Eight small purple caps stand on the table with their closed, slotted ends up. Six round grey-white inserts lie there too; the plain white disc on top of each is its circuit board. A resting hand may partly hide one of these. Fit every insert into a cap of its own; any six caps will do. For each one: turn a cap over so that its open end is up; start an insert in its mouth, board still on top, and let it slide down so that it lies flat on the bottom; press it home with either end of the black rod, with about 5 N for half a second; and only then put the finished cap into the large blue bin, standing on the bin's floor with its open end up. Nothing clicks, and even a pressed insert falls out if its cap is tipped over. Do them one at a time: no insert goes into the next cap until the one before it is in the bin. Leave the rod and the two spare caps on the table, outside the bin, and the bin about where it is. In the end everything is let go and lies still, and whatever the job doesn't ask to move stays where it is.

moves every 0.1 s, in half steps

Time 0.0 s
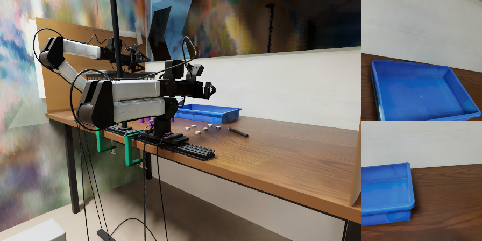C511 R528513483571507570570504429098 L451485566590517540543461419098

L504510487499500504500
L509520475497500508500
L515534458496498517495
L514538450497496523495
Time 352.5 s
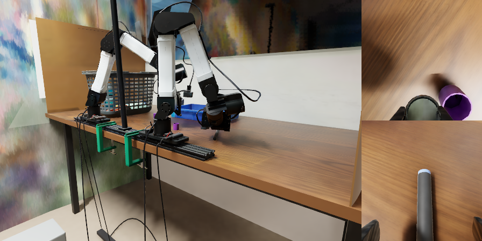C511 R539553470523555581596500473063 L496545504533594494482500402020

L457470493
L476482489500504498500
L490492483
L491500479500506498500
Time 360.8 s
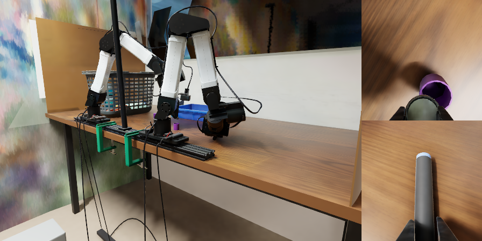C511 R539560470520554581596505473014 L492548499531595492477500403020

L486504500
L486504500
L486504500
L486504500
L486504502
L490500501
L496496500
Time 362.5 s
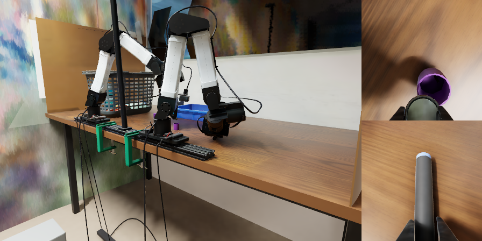C511 R539560470520554581596505473014 L491549499530595493477500403020

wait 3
L501506494500502502500
L503512490
L504516487500504502500
L506520487
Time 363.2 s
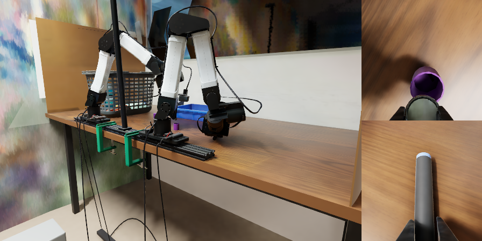C511 R539560470520554581596505473014 L490549498530595492476500403020

L507522491
L509526495
L510528497
L508528499
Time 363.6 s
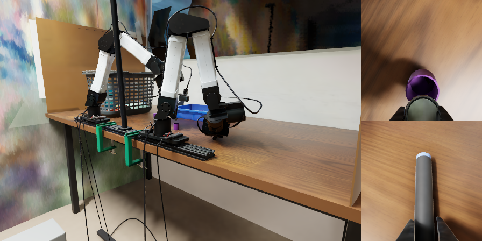C511 R539560470520554581596505473014 L491548497530595492475500403020

L506530499
L506530499
L506532499
L506532499
L506526499
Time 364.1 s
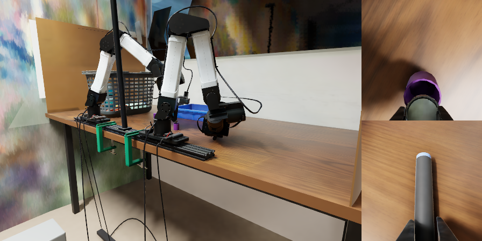C511 R539560470520554581596505473014 L491551497529595492475500403020

L510514499500500500500
L512504497
L514502496
L512504499
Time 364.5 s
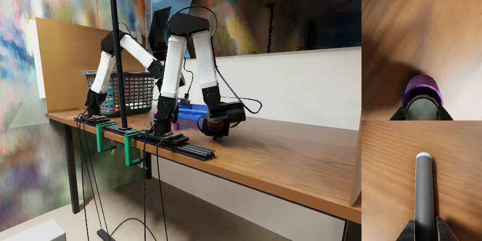C511 R539560470520554581596505473014 L491553496528596492475499403020

L512506499
L510506499
L508504499
L508502499
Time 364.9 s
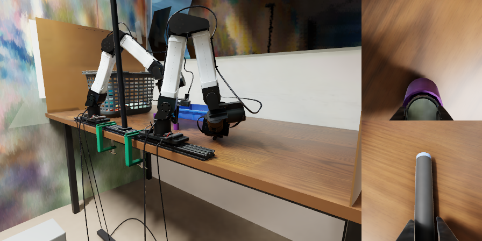C511 R539560470520554581596505473014 L492554496529595492475499403020

L508502499
L508502499
L506502499
L506502499
L506502499
L504502500
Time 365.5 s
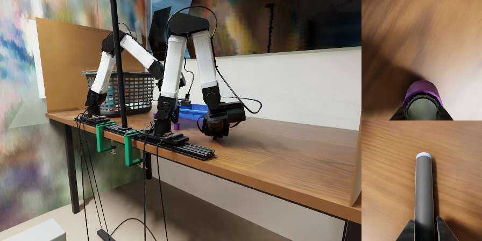C511 R539560470520555581596505473014 L492554496529595492475500403020

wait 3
L502494500500500498500
L502486500
L502474500499500494500
L502462500499500492500
L502444500499500488500
L502424500498500484500
L500410504498500484500
L499402510498500484500
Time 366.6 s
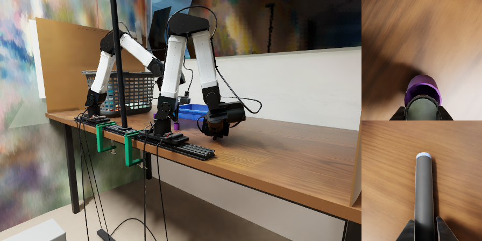C511 R539560470520555581596505473014 L491550496530595492475500403020

L497418525499496488500
L495434539499492490500
L495448539499492492500
L497454537499490494500
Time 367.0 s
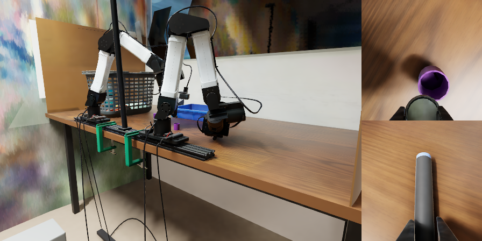C511 R539560470520555581596505473014 L491546499530595493478500403020

L496470519500496496500
L500480504
L502486500499500494500
L502490498
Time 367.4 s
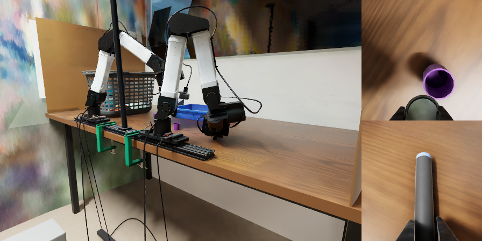C511 R539560470520555581596505473014 L490546500530595493479499402020

L500496500500502498500
L498502498
L498506496
L498500496
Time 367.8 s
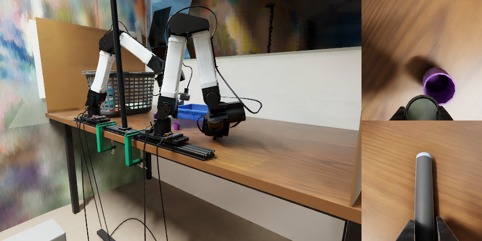C511 R539560470520555581596505473014 L491548500530595493478500402020

L495502495500502500500
L495504493
L495502493
L495496495
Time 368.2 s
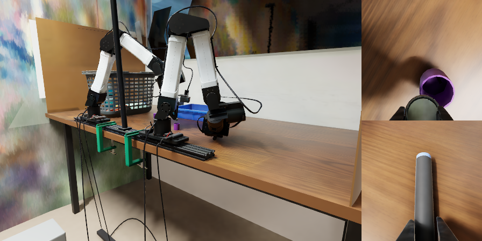C511 R539560470520555581596505473014 L491550499529596493478499402020

L496492497
L496492499
L496492499
L496492500
L496492500
L496492500
L496492500
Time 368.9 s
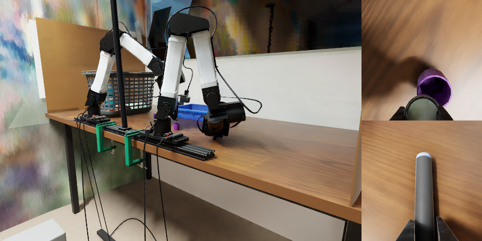C511 R539560470520555581596505473014 L491550499529596493478499403020

L498492500
L498490500
L500492500
L500496500
